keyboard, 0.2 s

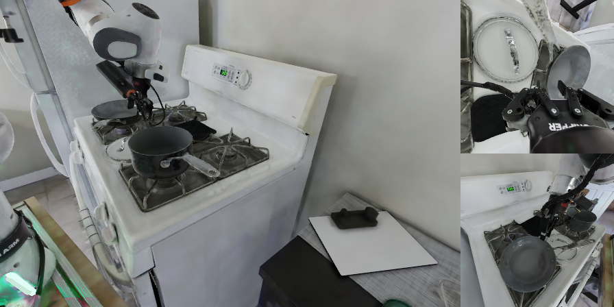R -329 310 768, -34 90 27, -71 -43 56, 50. Camera 445, 2 53 85, 100 -4 0

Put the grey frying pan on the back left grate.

> a5 f13 w3 x1
